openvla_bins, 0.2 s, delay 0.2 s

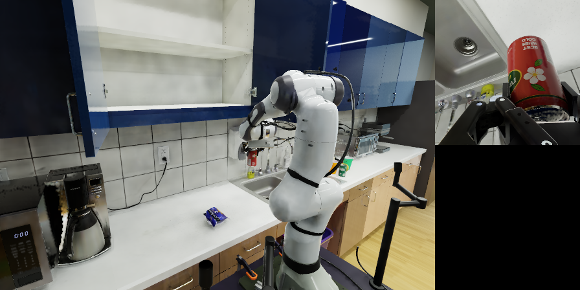R 210 56 1283, -3 72 69, -100 4 -8, 58. Camera 720, 0 -97 -24

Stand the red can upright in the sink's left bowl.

140 144 140 127 134 129 53
